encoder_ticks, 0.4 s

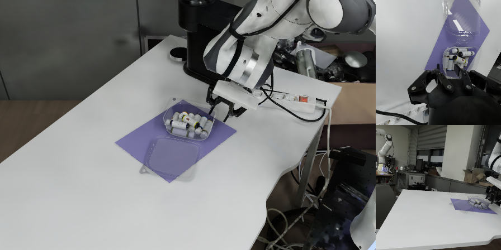R joints -5 28 -13 -127 64 162 0, 552 -204 94, 34 8 -94, 91 20 35, 50. Camera 112 762 962, 38 -66 -65, -87 -50 0
1988,2361,1899,605,2772,3888,2052,50

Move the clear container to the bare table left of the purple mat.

1966,2429,1930,656,2819,3900,1999,50
